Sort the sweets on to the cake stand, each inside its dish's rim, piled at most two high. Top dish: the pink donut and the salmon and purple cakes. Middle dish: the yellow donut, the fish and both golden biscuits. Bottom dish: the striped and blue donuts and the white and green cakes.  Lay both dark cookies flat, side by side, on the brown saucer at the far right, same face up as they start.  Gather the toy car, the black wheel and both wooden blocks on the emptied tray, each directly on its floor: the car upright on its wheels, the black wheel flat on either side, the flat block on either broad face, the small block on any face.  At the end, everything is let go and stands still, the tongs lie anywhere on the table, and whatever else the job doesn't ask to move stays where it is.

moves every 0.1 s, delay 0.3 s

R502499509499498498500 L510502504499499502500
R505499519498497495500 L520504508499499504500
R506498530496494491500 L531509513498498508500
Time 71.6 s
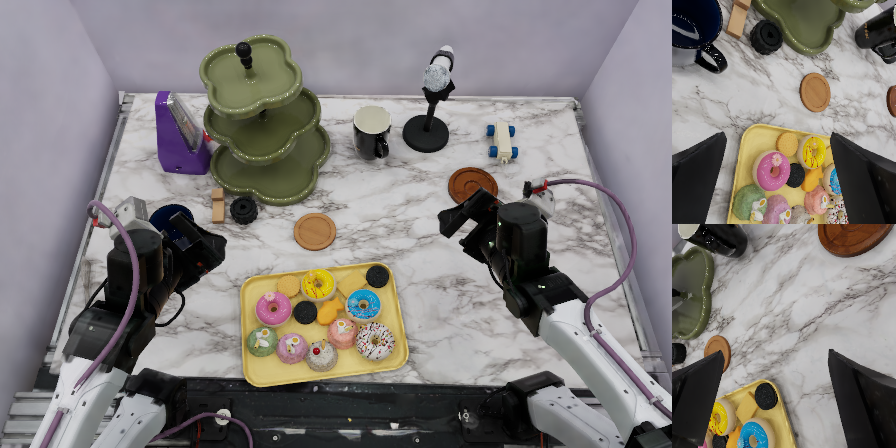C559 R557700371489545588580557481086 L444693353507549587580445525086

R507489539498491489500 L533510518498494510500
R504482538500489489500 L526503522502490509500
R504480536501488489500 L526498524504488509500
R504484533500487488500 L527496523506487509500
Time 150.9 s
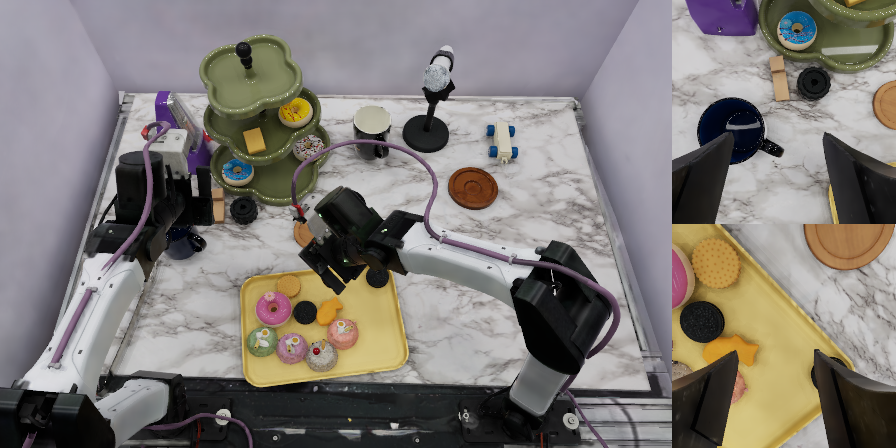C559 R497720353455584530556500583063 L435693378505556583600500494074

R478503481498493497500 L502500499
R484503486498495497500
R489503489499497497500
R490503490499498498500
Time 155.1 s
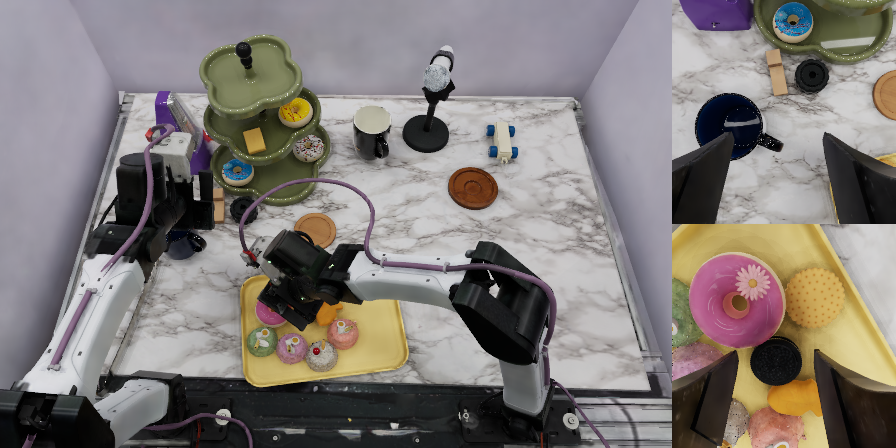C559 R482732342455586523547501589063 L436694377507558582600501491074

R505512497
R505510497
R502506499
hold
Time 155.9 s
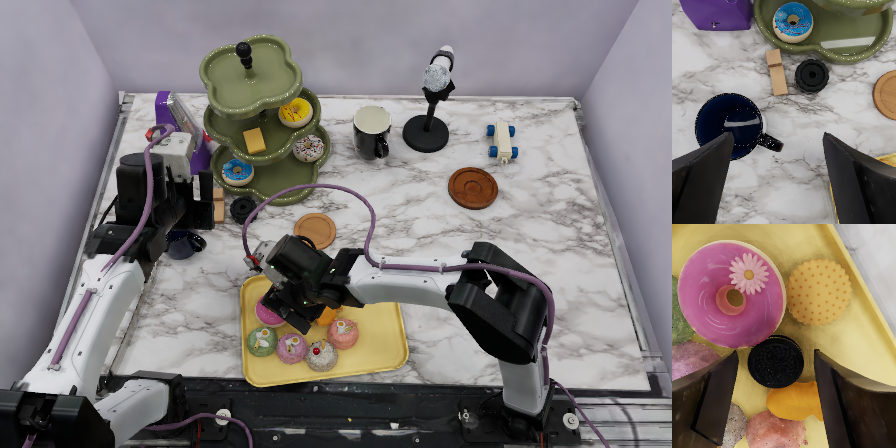C559 R483735342455587523547501589063 L436694377507558582600501491074

R501500500501499500460
R501500500501500500460
R501500500500500500460
R501500499500500499460
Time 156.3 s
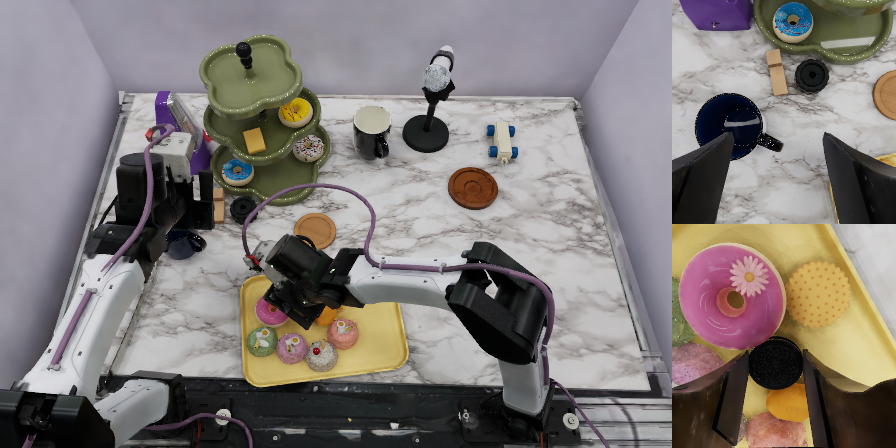C559 R483735342455586523546501589044 L436694377507558582600501491074

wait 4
R501494499
R501489499
R501484499
R501478499
R501470499
R499462501
R498453504501500503490
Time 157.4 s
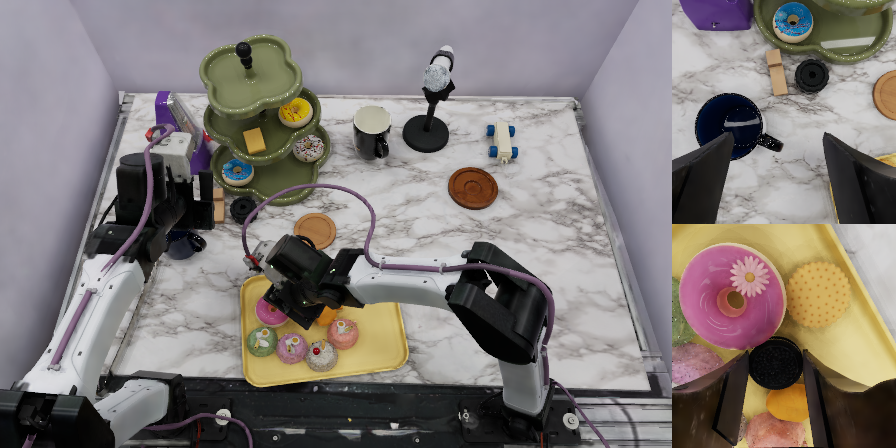C559 R483735342455587523546501589044 L436694377507558582600501491074

R498445507502500505490
R508447515503502505490
R519452523503504505490
R529462530502507504490
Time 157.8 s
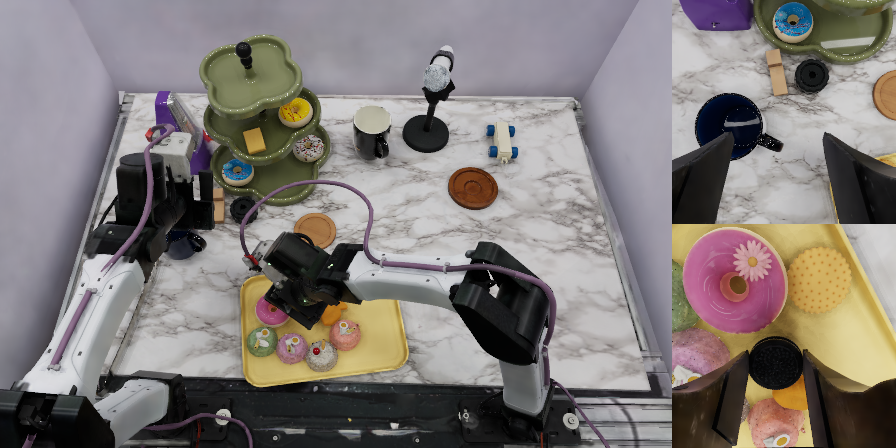C559 R485732340459589521546500589044 L436694377507558582600501491074

R536470535501509503490
R539477533501509503490
R529484519500506502490
R530488516499506501490
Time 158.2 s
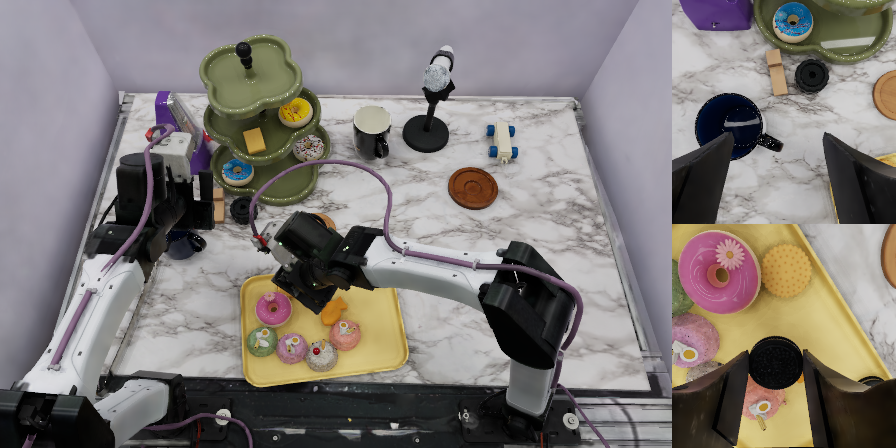C559 R490722346458587525549499587044 L436694377507558582600501491074

R530488519499507502490
R536489524500509502490
R532488521500508502490
R532488522501508503490
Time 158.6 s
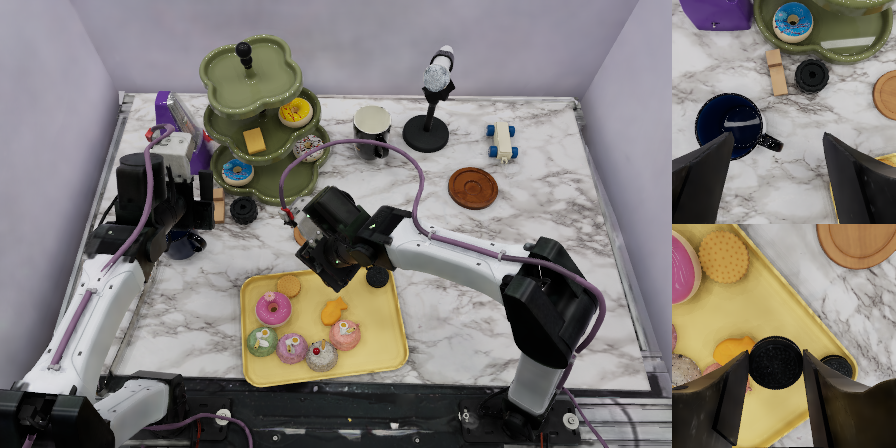C559 R499720354460587529556499583044 L436694377507558582600501491074

R531488522501508503490
R536490524500510503490
R529489522501509503490
R529489523501509503490
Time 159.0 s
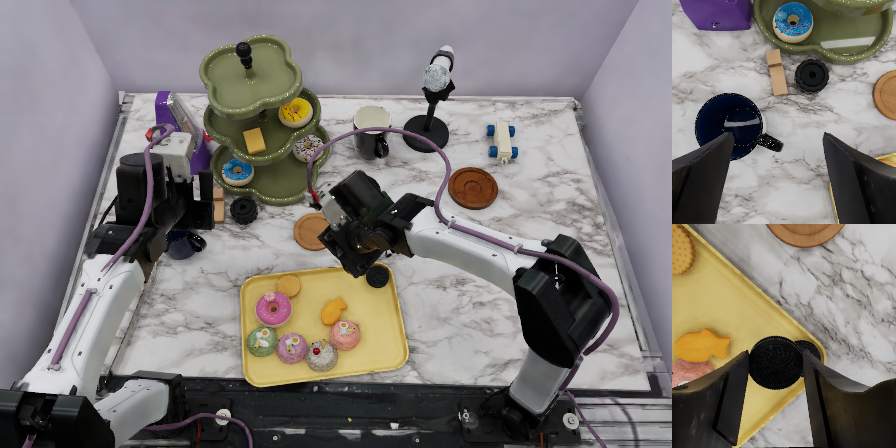C559 R509720361464588532564499577044 L436694377507558582600501491074

R529489522501509503490
R534490525502511503490
R530490522502510503490
R530491522502510503490
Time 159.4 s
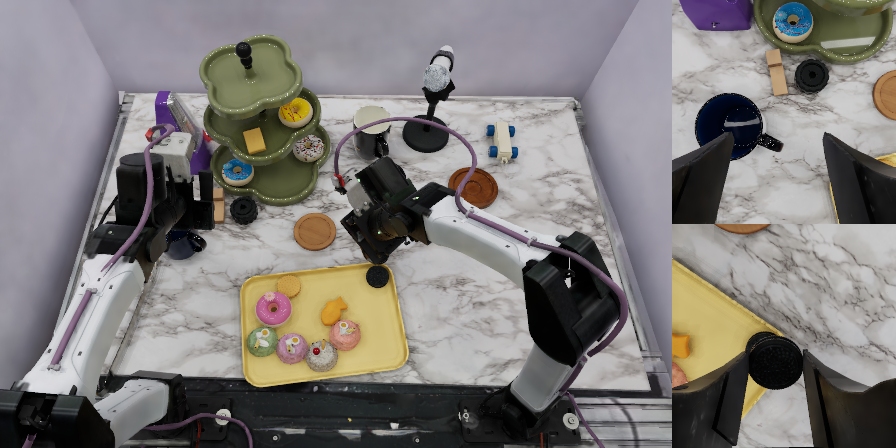C559 R519720368467588535571499570044 L436694377507558582600501491074

R529490524502510503490
R534490528503511504490
R528490525503510503490
R528491526503510503490
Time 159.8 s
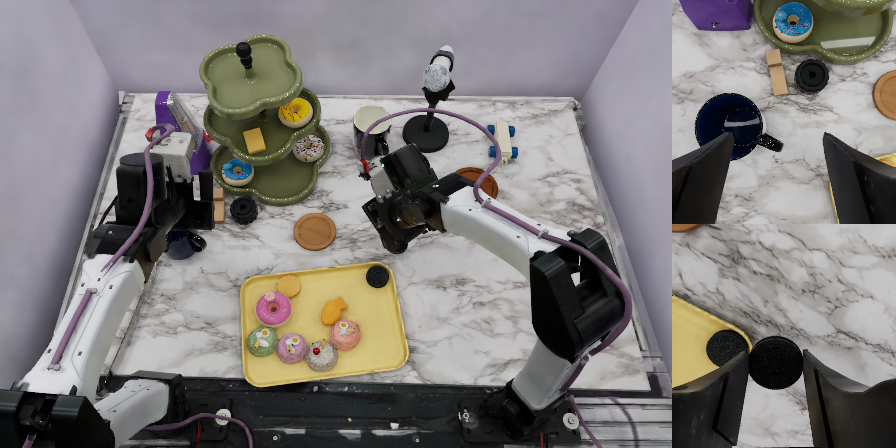C559 R529721374472588538579499562044 L436694377507558582600501491074

R526492528503509503490
R531493533503511503490
R526494531503510503490
R525492534504510503490
